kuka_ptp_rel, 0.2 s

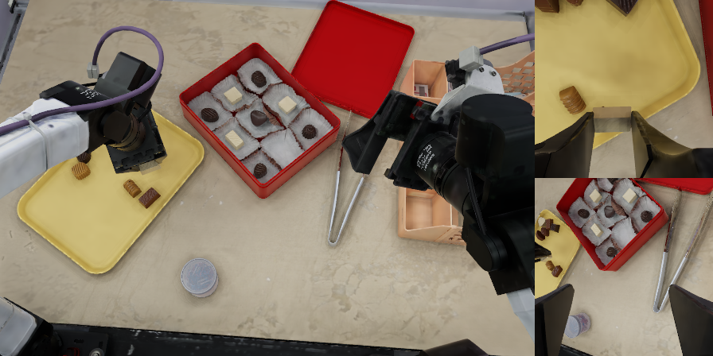R joints 18 57 60 -35 -5 28, 282 -177 263, 76 34 -56, 8 -90 -43, 87. L joints -22 97 66 -40 -13 -45, 324 187 70, 35 9 -93, 42 -91 7, 35. Camera -3 -43 808, 38 2 -92, 7 -100 1

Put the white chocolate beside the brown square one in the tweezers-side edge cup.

L: PTP_REL {A1 -2.43, A2 2.31, A3 7.66, A4 -3.86, A5 1.54, A6 3.80}
L: GRIP(3.0)
